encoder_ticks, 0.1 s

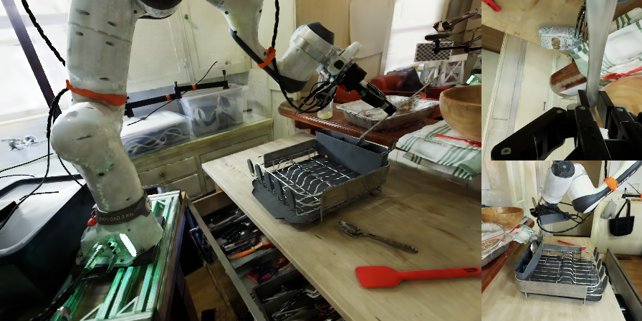R joints 13 24 0 -101 -70 138 99, 759 75 295, 60 -48 -63, 61 80 -3, 14. Camera 293 -541 503, 4 90 -43, 99 -10 -12
2199,2317,2051,897,1255,3622,3179,14

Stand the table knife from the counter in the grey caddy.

2264,2303,2043,885,1208,3540,3287,0
